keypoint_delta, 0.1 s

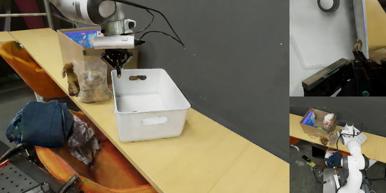R -94 322 690, 6 99 11, -100 6 -3, 5. Camera 549, 2 54 84, 100 -5 0

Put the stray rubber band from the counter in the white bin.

R540506502492500498502499496
